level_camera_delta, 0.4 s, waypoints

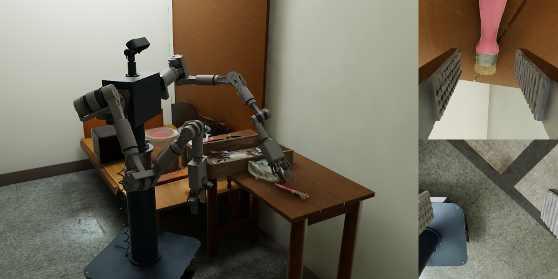R -40 749 1290, 1 100 -1, -34 0 -94, 81. L 364 788 1618, 45 73 -52, 72 5 69, 44. Camera 846, 0 34 94, 100 0 0

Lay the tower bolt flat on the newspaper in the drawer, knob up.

R500500500500500500500 L406443576504474547501
